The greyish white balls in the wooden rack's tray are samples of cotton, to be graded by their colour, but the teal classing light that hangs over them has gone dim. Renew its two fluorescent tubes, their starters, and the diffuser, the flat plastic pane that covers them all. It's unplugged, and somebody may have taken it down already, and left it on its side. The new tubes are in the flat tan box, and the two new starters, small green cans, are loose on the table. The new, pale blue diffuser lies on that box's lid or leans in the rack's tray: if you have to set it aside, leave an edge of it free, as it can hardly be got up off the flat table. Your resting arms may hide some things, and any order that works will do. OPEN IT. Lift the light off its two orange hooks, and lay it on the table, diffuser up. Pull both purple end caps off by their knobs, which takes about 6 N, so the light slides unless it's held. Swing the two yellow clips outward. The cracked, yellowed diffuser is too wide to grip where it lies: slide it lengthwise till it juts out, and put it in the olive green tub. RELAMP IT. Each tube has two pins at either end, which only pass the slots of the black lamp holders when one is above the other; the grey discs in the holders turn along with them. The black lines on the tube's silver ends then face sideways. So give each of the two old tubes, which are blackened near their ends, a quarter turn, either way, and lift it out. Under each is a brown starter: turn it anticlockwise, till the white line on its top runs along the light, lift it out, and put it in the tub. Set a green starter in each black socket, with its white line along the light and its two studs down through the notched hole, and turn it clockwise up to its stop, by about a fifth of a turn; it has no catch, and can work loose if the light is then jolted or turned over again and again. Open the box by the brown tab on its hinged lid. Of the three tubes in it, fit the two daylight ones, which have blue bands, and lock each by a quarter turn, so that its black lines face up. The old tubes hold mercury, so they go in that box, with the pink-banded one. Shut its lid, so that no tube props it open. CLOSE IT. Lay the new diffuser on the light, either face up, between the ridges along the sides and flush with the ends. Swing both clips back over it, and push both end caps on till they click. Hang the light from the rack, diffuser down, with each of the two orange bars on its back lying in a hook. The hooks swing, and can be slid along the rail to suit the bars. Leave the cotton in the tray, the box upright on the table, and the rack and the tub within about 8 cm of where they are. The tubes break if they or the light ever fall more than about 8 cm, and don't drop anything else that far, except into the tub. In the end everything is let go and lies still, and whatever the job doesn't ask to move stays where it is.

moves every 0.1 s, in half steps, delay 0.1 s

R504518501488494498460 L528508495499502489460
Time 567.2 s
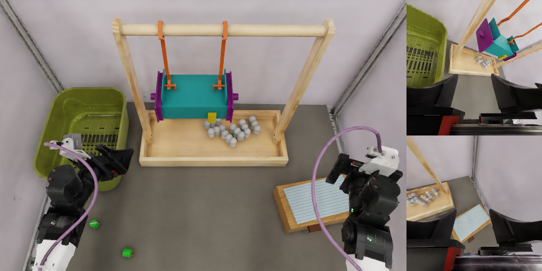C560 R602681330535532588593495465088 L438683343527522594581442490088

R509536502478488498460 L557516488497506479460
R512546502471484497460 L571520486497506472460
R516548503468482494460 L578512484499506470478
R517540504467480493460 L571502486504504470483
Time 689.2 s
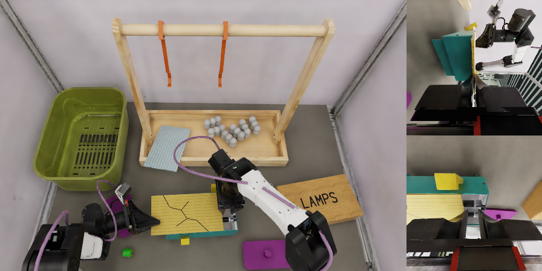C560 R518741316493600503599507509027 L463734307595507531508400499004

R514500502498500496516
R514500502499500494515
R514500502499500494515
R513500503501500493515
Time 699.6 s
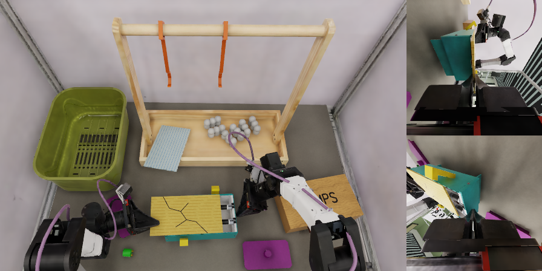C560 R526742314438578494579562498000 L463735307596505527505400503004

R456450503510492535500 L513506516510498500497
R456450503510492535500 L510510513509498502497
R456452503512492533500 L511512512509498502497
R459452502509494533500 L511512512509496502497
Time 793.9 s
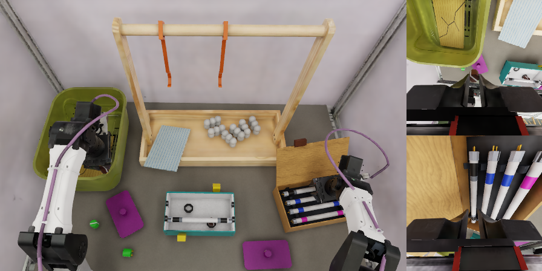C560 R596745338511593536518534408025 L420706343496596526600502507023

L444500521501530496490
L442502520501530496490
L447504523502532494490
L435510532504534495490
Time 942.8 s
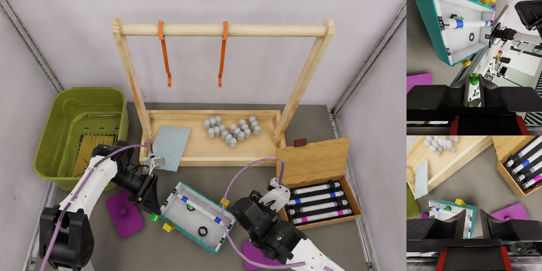C560 R531721312507570571587530461038 L465722312577557471553418478023

R412444518535478490500 L544470557464452462490
R413444517535478490500 L540474552464454462490
R412444515535476490500 L537476546461456462490
R413444514535476490500 L535470542464458462490
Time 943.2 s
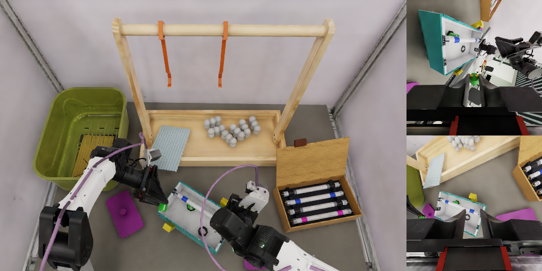C560 R518718311500562578593529477038 L470720319587545481546411501023

R410444514535476490500 L532460540467458462490
R407442511535476490500 L532452540471458463490
R406442510535474490500 L532448542473458464490
R406440507533474491500 L533450548475458464490
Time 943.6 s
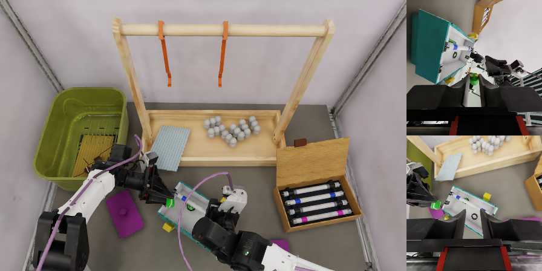C560 R504714310491554584597524495038 L475721322594534495534410527023

R406440507532474493500 L533452551475458464490
R431446511527484496500 L525456542484470469490
R435454516524486499500 L525462526485474472490
R442460520521488499500 L523468516486476473490
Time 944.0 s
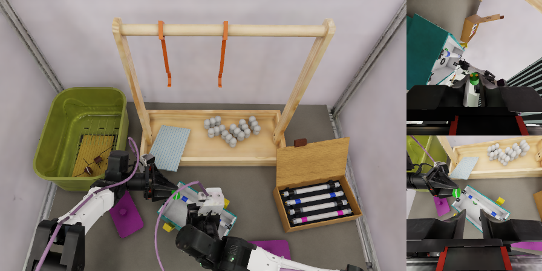C560 R492711309481546587598519511038 L478719328597524510517413546023

R447462521520490501500 L518476507489482478490
R451468524517492501500 L512476505497488485490
R459472528516494503500 L505474507505492488490
R463476529512496505500 L502480504508496494490
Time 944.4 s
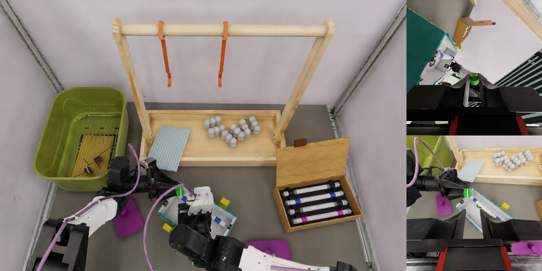C560 R487710311477542588597515518038 L480718329597518516506416554023

R472480531511498506500 L500488497507498495490
R476480529508500506500 L499494494505500497490
R480480530506500508500 L501494493505500497490
R481482529505500507500 L499496494507500498490
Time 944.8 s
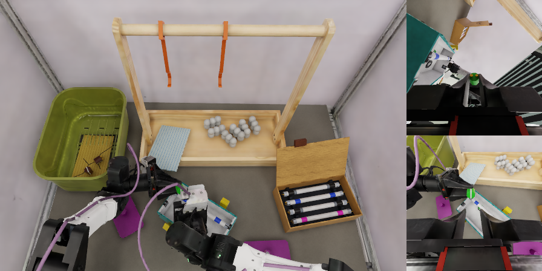C560 R484711313477540589597513519038 L481717330597516518504416554023

R480484527505500507500 L499494494507500498490
R480484525504498508500 L500494497506500499490
R479482519504498508500 L500494497
R481478513505498509500
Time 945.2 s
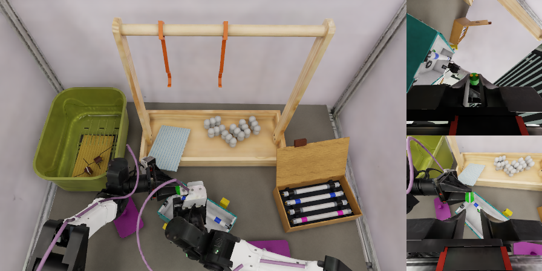C560 R484712316478540589598512519038 L480716329597515519503415552023

R483476512505498509500
R484478510505498509500 L500504500
R484478510504498508500 L500504500
R485480508505500507500 L500504500
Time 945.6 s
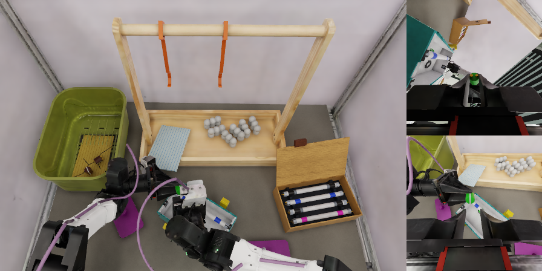C560 R483711317477539589597514519038 L480715329597515519503414552023

R489484507
R495494503 L500504500
hold
hold
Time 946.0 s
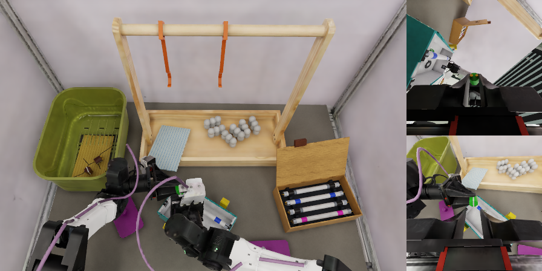C560 R481709318476537590597516520038 L480715329597515519503414552023

R503504500
R503504500
R503502500
R503502500
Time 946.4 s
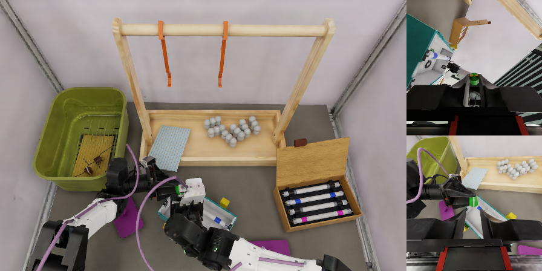C560 R481709318476537590597516520038 L480716329597515519503415552023

R504502501
R504502501
R504502501
R504502498
R500502510500498500500
R493504520499496502500
R492504519
R488506521499496504500
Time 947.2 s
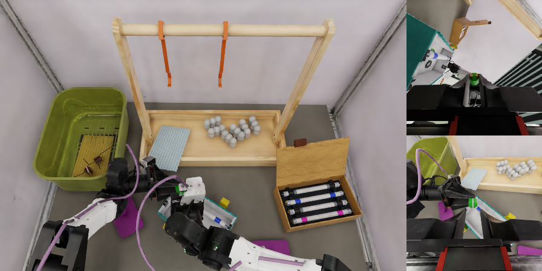C560 R482710320477537590597515519038 L480716329597515519503415552023

R483502514499494504500
R482500516501494506500
R483500514499494504500
R485500518499494504500
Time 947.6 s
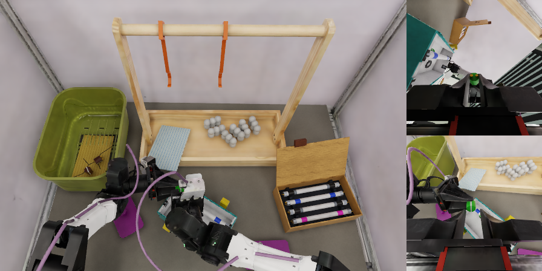C560 R482711322478537590597514518038 L480716329597515519503415552023

R486500517499496504500
R484496513499494504500
R485494508499496504500
R486492504501494506500
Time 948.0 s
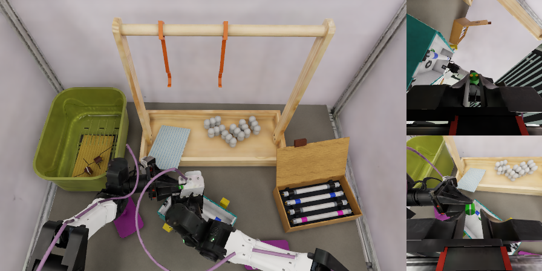C560 R482713325478538590597514518038 L480716329597515519503415552023

R487492503499494507500
R489492501499494507500
R489494501499494504500
R490494500
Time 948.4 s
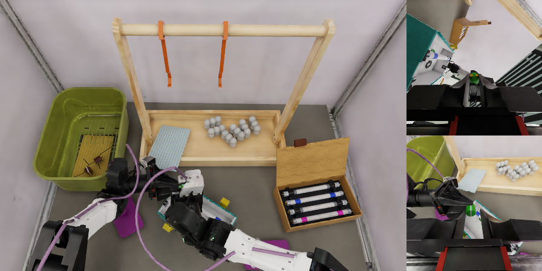C560 R481712325477538590597515519038 L480716329597515519503415552023

R493494499
R496494499
R497494500500500503461
R499494502500502503461
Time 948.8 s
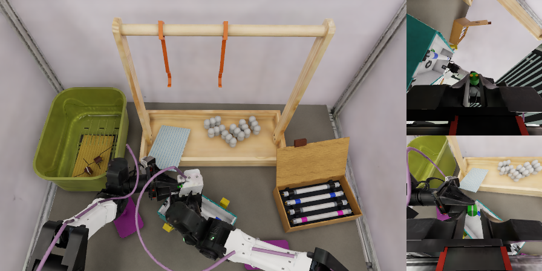C560 R480713325475538589597515521032 L480716329597515519503415552023

R500494500500502503474
R502494501502502501477
R502494501502502501477
R502496501502502501477
R502496501
R502496501
R502496501
R502496501
R502496501
R502496501
R502496501
R503496503
R503496503
R502496501
R502496501
R502496501
R503496503
R502496501 L500500500500502500517
R502496501 L500500500500502500517
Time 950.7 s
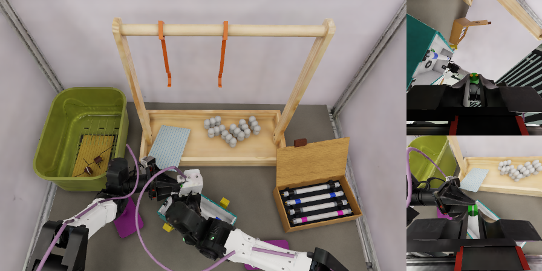C560 R480712325475538589597516521023 L480716329597515519503415552023

R502496501 L500500500500502500516
hold
R500508497
R498508496
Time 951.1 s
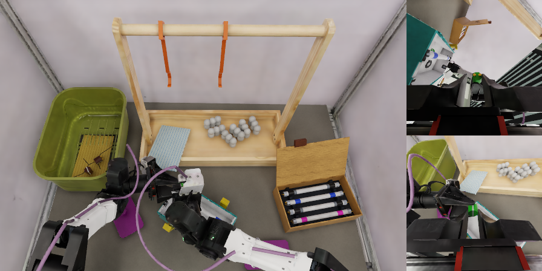C560 R480711326476536590597516519023 L481716329597515518504415552039

R498508496
R498508496 L487498500
R498508496 L477496499
R498506496 L470496496
R500506497 L467494496
R503504500 L467492496501496498500
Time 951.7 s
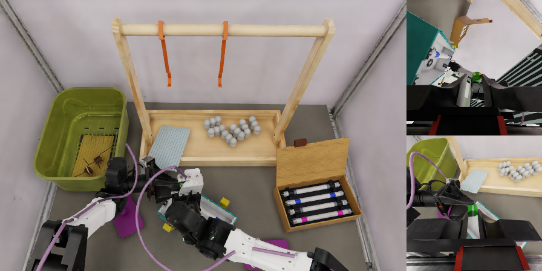C560 R480711325475537589596517520023 L479716329597515517504415552039

R504504501 L470490496
R506502499 L473488495
R506502499 L475486490
R503504500 L476486488
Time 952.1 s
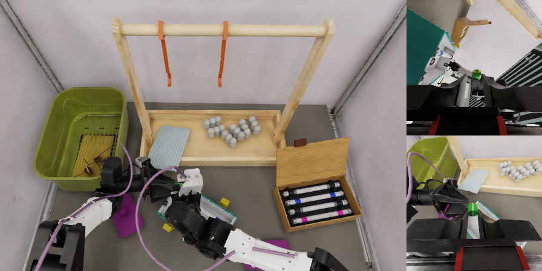C560 R480711325475537589596517521023 L475717330597515518503415553040

R503504500 L482486487
R503504500 L488488490
R501504498 L492488491
R501504498 L492488491
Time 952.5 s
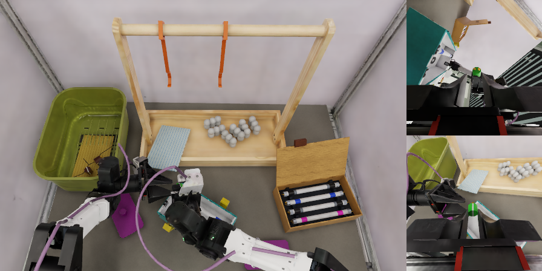C560 R480711325475537590597517520023 L474716329597515518503415553040

R501504498 L494488492
R503504500 L494488492
R501504498 L494488492
R501504498 L495494496
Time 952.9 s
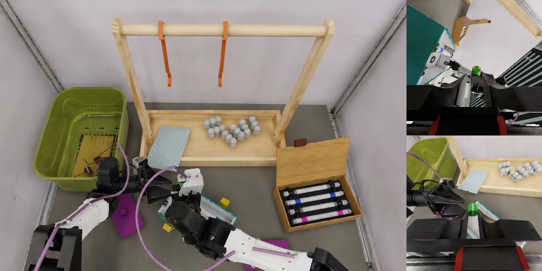C560 R480711325475537590597516520023 L473715328597515518503415552040

R501504498
R501504498
R501504498
hold
R501504498
hold
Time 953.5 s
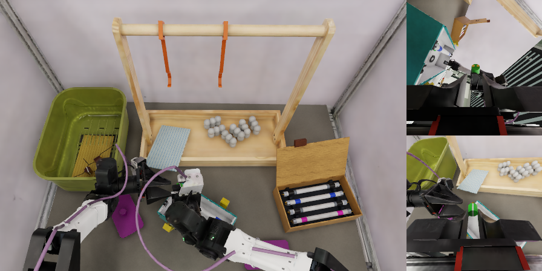C560 R480712325475537589597516520023 L473714328597514519503414551040

hold
hold
R505514488492490491490 L475506487501504511500
R509526476483478483490 L448512472506506521500
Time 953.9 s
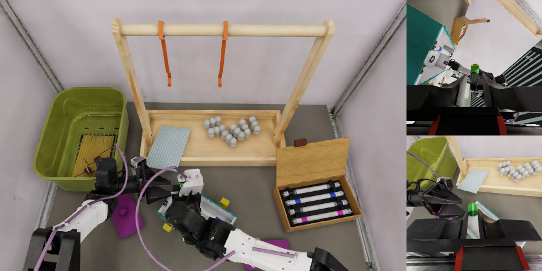C560 R480712325475537589597516520023 L473715328597514519503414551040

R508526475481476482490 L446508471506506521500
R510530466477468478490 L467500468514512530500
R512532461475462474490 L496504461516518537500
R516538453470454470490 L503504459519522547500
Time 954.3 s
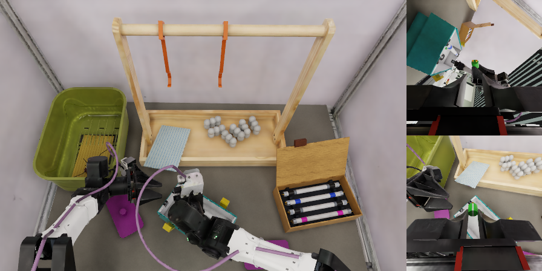C560 R483716322471548583596509528023 L465716326595525518514413547040

R519538449467452468490 L500508459521520553500
R522536445464450468490 L492504457522522558500
R522536445464448468490 L482502459524520559500
R519528446463446469490 L473500464524520559500
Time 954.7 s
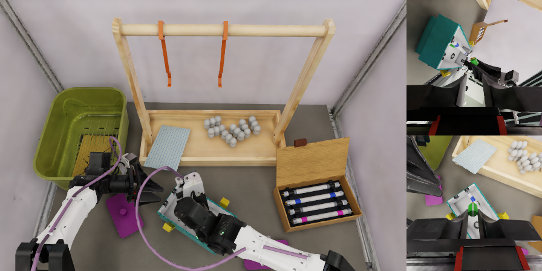C560 R487722317467562571591501542023 L465715323590542514534414537040

R518518447465446473490 L464500468524520559500
R514508449466446475490 L459498471525520557500
R514510449466446475490 L455494473525522557500
R515514447465446473490 L451492472525522557500
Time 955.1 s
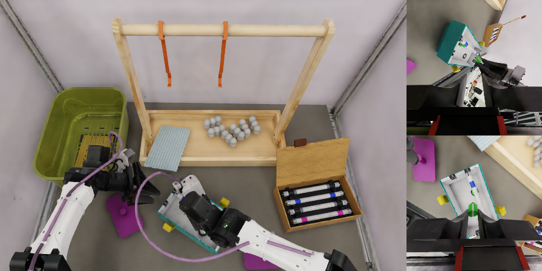C560 R493726310465579550578496562023 L461714321577562514559422522040

R517522449463448472490 L445488472525522557500
R510530454463448472490 L439488473525522557500
R506532458466450475490 L434486473525522557500
R493544474475458487490 L427484476525522557500
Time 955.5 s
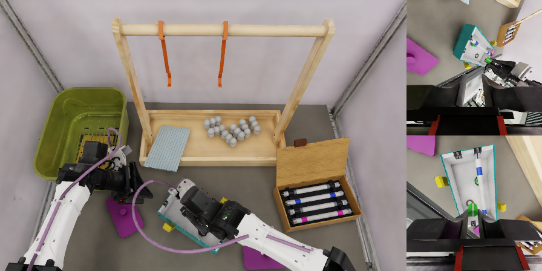C560 R497729305468590531564496577024 L454713320562577517577436507040

R483556486484468497490 L423482477527522559500
R490572487489480501490 L417478478528522557500
R501592480488488498490 L410476480528522557500
R500574482490492500490 L430480484520516545500
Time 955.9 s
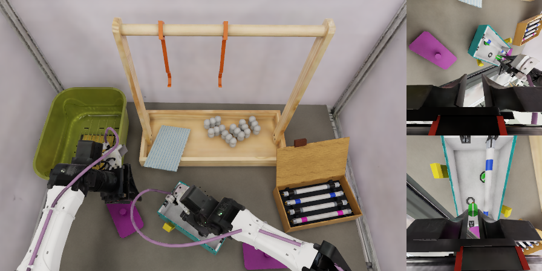C560 R498736303469592524556497583024 L446711318547585522588453495039

R489542491493494502490 L425478487520518545500
R479516501496494507490 L415476489520518545500
R477508502496494507490 L400470489523516548500
R483510499496494505490 L398464491523514545500
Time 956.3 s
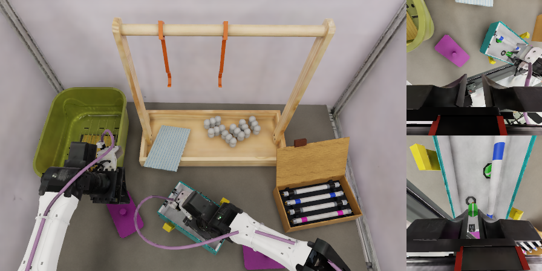C560 R500742302471593523556497583023 L437709317534590527594470484039

R484510497495494503490 L411464491519512539500
R487510497495494503490 L424468491514512533500
R490506497496496502490 L434476492511510527500
R493500499 L442480491508508525500
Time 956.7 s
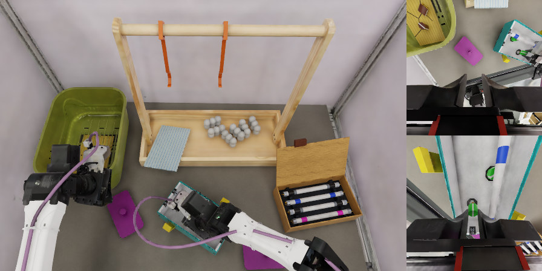C560 R498744301470593520554499584024 L426705317522591535596485478039

R494496501 L451478490508506522500
R496494502 L461478491507506519500
R497496503 L465478492506504518500
R497496503 L465478492506504515500
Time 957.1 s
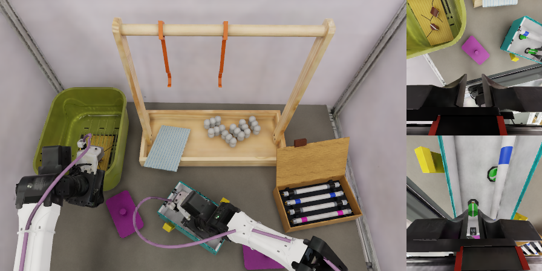C560 R498744301469593519554500584024 L420705317517591537597492475039

R497496503 L467480493506502515500
R497496503 L467478493506502515500
R497496503 L472478493504502514500
R497496503 L480480493504502514500
